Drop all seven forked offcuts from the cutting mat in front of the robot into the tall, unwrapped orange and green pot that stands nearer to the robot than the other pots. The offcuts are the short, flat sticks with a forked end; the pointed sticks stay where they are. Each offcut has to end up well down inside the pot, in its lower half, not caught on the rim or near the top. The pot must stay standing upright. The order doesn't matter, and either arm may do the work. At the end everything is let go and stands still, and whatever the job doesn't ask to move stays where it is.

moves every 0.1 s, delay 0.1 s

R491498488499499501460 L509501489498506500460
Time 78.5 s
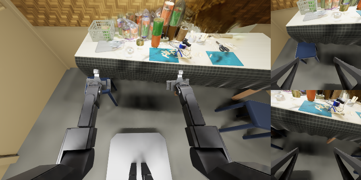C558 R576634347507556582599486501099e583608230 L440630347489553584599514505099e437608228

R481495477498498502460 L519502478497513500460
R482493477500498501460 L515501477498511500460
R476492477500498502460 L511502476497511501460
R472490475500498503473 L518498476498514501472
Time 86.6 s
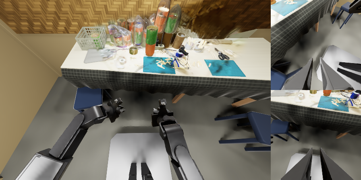C559 R530623293489567574599500515021e569603189 L482634296562569538552500415020e410598214

B520493498
B520493498
B519492498
B519492498
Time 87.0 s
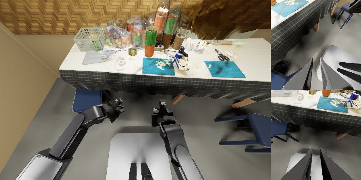C560 R529619288490567574599500514021e568599184 L482629292562569537551500414020e409593210

B519492498
B520493498
B520493499
B520493499
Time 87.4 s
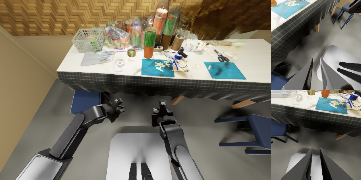C559 R527626290489567574599500515021e567606186 L480636293562569538553500415020e408600211

B520493498
B520492498
B520492498
B520492498
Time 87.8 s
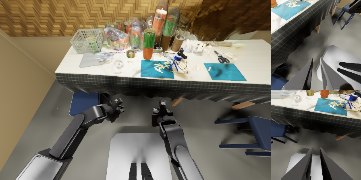C559 R532620295489567574599500515021e572600191 L485631299562569538552500415020e413594217

B520493498
B520493499
B520493499
B520493498
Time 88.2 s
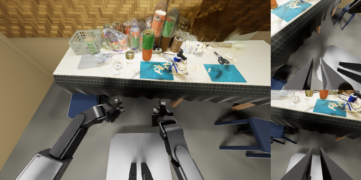C559 R530623291489567574599500515021e570603186 L483634294562569538552500415020e411598212

B520492498
B520492498
B519492498
B519492498
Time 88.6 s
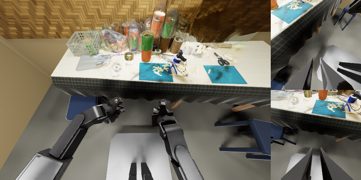C559 R530622291489567574599500515021e570602187 L483632294562569538552500415020e411596212

B519493498
B520493498
B520493499
B520493499
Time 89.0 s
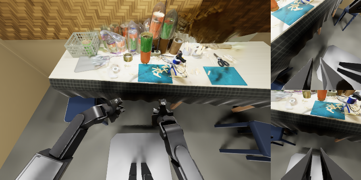C559 R530620289489567574599500515021e570599185 L483630292562569538552500415020e411594210

B520493499
B520492498
B520492498
B520492498
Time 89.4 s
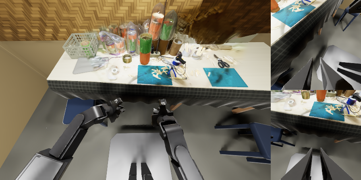C559 R532618294490567574599500514021e571598190 L484629298562569537552500414020e412593216

B520493498
B520493498
B520493498
B520493498
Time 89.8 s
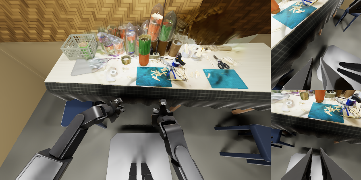C558 R529622294489567574599500515021e569602190 L482632297562569538553500415020e410596214

B520492499
B519492499
B519492498
B519493498
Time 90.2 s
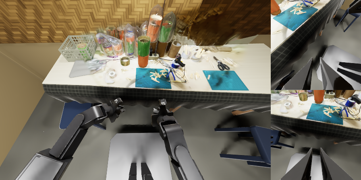C560 R530621291490567574599500514021e568601187 L483632295562569537551500414020e410596214

B520493498
B520493498
B520493498
B520492498
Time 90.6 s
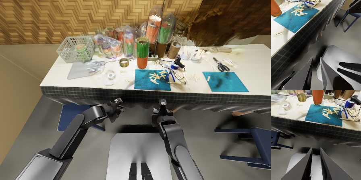C559 R526618288489567574599500515021e565598183 L479629291562569538552500415020e407593209

B520492499
B520492499
B520493498
B520493498
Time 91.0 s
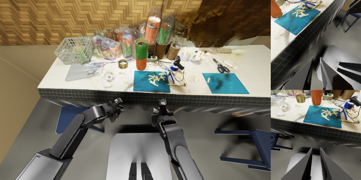C559 R532618293489567574599500515021e572598189 L485629296562569538552500415020e413593214

B520493498
B520493498
B520492498
B520492498
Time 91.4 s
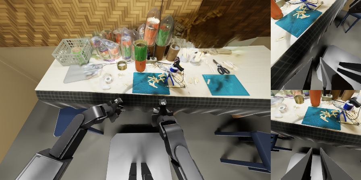C559 R532619291490567574599500514021e571599186 L485630294562569537551500414020e412594213

B520492499
B520493499
B519493498
B519493498
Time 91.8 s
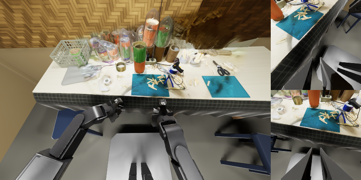C559 R525626289490567574599500514021e564606184 L478637292562569537552500414020e406601211

B519493498
B520493498
B520493498
B520492498
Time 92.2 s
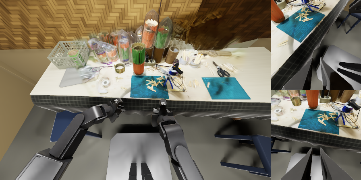C559 R529617293489567574599500516021e569597189 L482628296562569538553500415020e410592213

B520492498
B520492498
B520493499
B520493499
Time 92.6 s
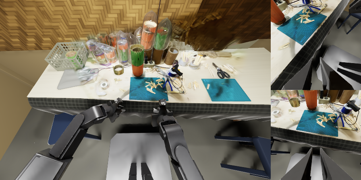C559 R530623285490567574599500514021e568603180 L482634288562569537551500414020e409598207

B520493498
B520493498
B520492498
B520492498
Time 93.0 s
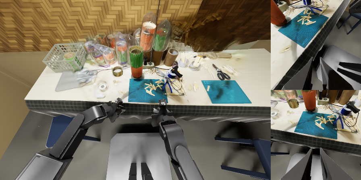C559 R529621292490567574599500514021e567601188 L482631296562569537551500414020e408595215

B520492498
B520493498
B520493498
B520493499
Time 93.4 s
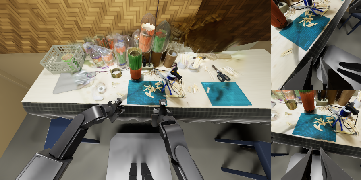C559 R527620290490567574599500514021e566600186 L480631294562569537551500414020e407595212

B520493499
B520492498
B519492498
B519492498
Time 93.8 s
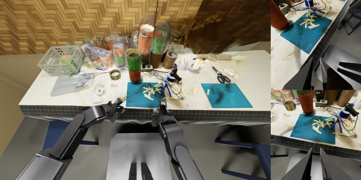C559 R531622291489567574599500515021e571602187 L484632294562569538553500415020e412596211

B519493498
B520493498
B520493498
B520493499
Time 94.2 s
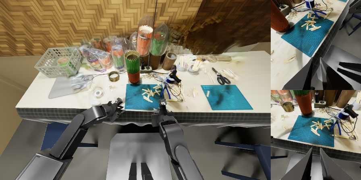C559 R529620294489567574599500515021e569600190 L482631297562569538552500415020e410595215

B520493499
B520493499
B520493498
B520492498
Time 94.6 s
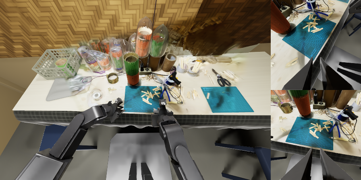C559 R533625291489567574599500515021e573605187 L486636295562569538552500415020e414600213

B520492498
B520492498
B520492498
B520493498
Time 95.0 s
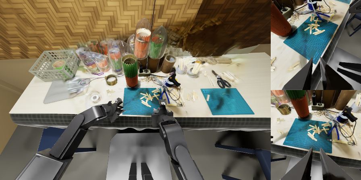C559 R528620292489567574599500515021e567600188 L481631295562569538552500415020e409595213

B520493498
B520493498
B520493499
B520493499
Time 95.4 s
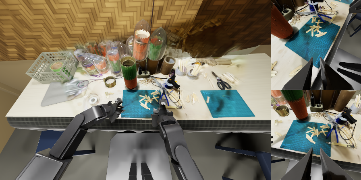C558 R529623289489567574599500516021e570603185 L482634292562569538553500415020e411598209

B520493498
B520493498
B519492498
B519492498
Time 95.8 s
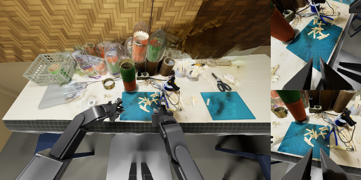C560 R531621290489567574599500515021e570601186 L483632293562569538552500415020e411596211

B515494499
B510496500
B506498500
hold
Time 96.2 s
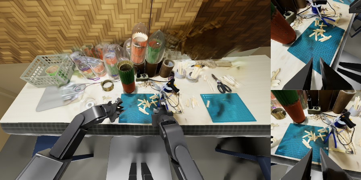C559 R528622291489567574599500515021e568602187 L481633295562569538552500415020e409596213

hold
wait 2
R505507506498495500506
R509514513497491500506
R519519523497488497500
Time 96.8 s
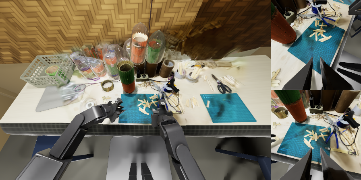C559 R527623292484568572598502520024e570602189 L481633295562569538552500415020e409596213

R520528524495486496500
R517524519497490496500
R516526518496491496500
R509529518494488499500
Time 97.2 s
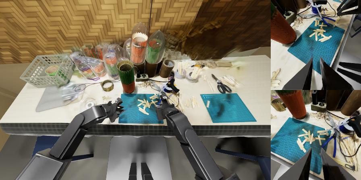C559 R532630300474571565593500537026e585603202 L481633295562569538552500415020e409596213

R513525519496491497500
R512524516496493497500
R504523512496493499500
R506523513497495498500
